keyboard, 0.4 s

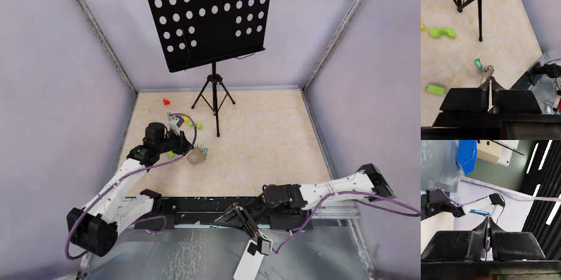R 6 586 28, -82 3 -57, 13 -96 -24, 3. L -114 685 351, 67 53 52, 74 -45 -50, 2. Camera 860, -3 87 48, 100 4 0

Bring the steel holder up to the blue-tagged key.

R> r8 s3 q4 x3 L> d7 r39 s18 i6 e8 l1 x2
